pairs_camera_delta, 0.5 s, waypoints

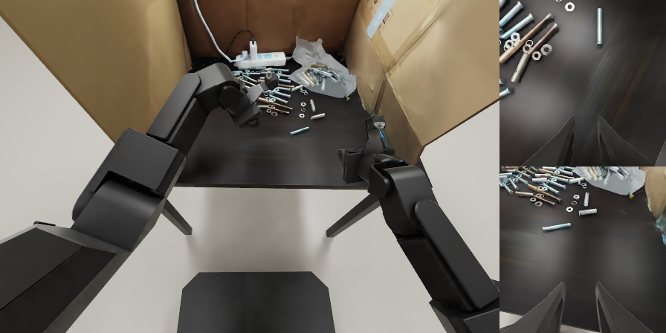R 240 -33 546, -12 -37 92, 99 -13 8, 31. L 12 -124 606, 41 27 87, 40 80 -44, 23. Base. Camera 555, 0 -50 -87

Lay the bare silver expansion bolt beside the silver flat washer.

R: position x=+0 y=+0 z=+0 grip=+1 | L: position x=-13 y=+8 z=-4 rotation rx=-0.7 ry=+0.2 rz=+0.2 grip=+2
